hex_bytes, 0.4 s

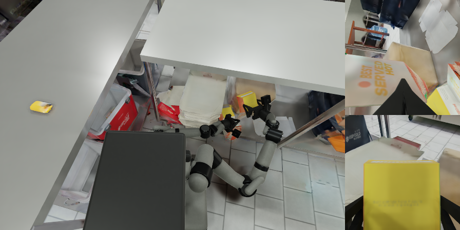R 430 872 534, -37 35 86, 92 3 39, 85. L 392 1010 493, 89 28 35, -14 91 -38, 0. Camera 1449, -2 88 47, 100 2 0

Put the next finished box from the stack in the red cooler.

83D7C37C585E8B27D219A7117637A8816835776FFF
